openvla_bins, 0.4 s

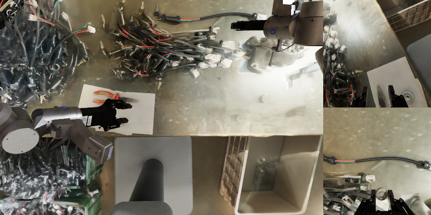R 243 -259 621, -28 -35 89, 96 -9 26, 23. L -107 17 574, 70 -6 72, -30 88 37, 40. Camera 699, -1 -4 -100

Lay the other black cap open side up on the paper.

86 201 100 140 36 97 43 155 113 117 132 200 120 147
